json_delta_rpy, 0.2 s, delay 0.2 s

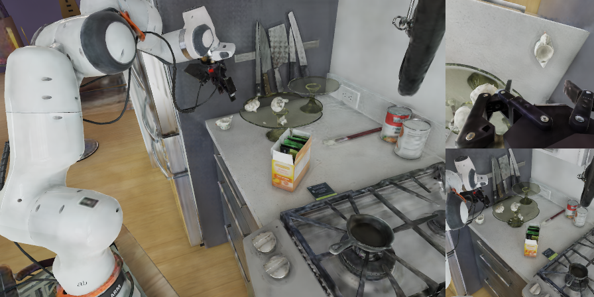R 676 285 150, 27 -5 -96, 20 98 0, 85. Camera 38 -491 576, 50 67 -55, 75 -65 -10

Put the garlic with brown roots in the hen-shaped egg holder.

{"arm": {"position": {"x": 4.5, "y": -30.9, "z": 19.1}, "rotation": {"roll": 0.0, "pitch": -0.2, "yaw": -1.4}}}
